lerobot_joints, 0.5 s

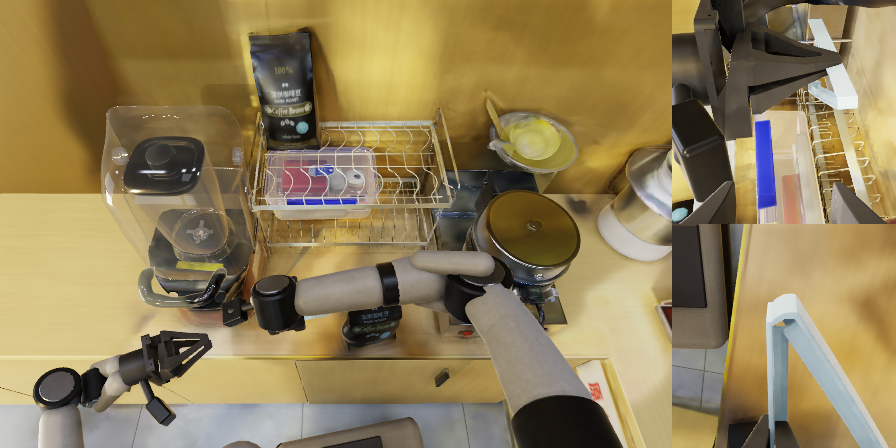R joints -68 3 -73 -103 11 88 -57, 393 110 143, -2 0 -100, 100 2 -2, 1. L joints 22 61 34 -108 -51 -89 19, 362 264 191, 22 -97 -9, 1 9 -100, 36. Torso joints 511. Base. Camera 115 68 916, 53 -10 -84, -18 -98 1
{"right_j1.pos": -68.1, "right_j2.pos": 2.7, "right_j3.pos": -72.9, "right_j4.pos": -102.5, "right_j5.pos": 11.2, "right_j6.pos": 88.3, "right_j7.pos": -56.7, "right_grip.pos": 2, "left_j1.pos": 22.3, "left_j2.pos": 61.4, "left_j3.pos": 34.3, "left_j4.pos": -108.3, "left_j5.pos": -50.7, "left_j6.pos": -89.1, "left_j7.pos": 19.1, "left_grip.pos": 39, "t1.pos": 510.6, "forward.pos": 0.0, "left.pos": 0.0, "turn_left.pos": 0.0}

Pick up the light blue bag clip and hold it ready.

{"right_j1.pos": -79.3, "right_j2.pos": 2.1, "right_j3.pos": -68.6, "right_j4.pos": -95.0, "right_j5.pos": 66.9, "right_j6.pos": 89.2, "right_j7.pos": -12.3, "right_grip.pos": 0, "left_j1.pos": 18.2, "left_j2.pos": 65.1, "left_j3.pos": 28.5, "left_j4.pos": -107.4, "left_j5.pos": -45.4, "left_j6.pos": -89.1, "left_j7.pos": 19.1, "left_grip.pos": 40, "t1.pos": 463.5, "forward.pos": 0.0, "left.pos": 0.0, "turn_left.pos": 0.0}
